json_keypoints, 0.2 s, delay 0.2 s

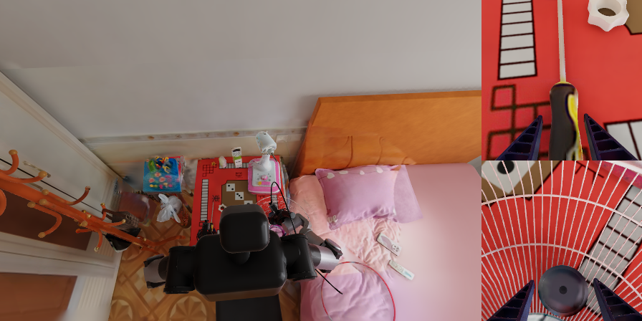R 323 -242 27, 48 31 -82, 53 -85 0, 64. L 272 187 16, 70 -10 -70, -14 -99 0, 45. Camera -95 -12 1511, 51 -3 -86, -9 -100 -2
{"right": {"points": [265.3, -278.3, 125.7, 300.9, -206.2, 27.4, 345.3, -276.9, 27.1]}, "left": {"points": [187.1, 199.1, 100.0, 267.2, 154.9, 15.7, 276.1, 219.7, 15.6]}}

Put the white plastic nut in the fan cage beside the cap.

{"right": {"points": [263.7, -283.1, 162.5, 299.6, -210.6, 64.4, 344.1, -281.8, 64.0]}, "left": {"points": [200.3, 192.3, 134.0, 277.6, 147.2, 47.6, 287.6, 212.3, 47.6]}}
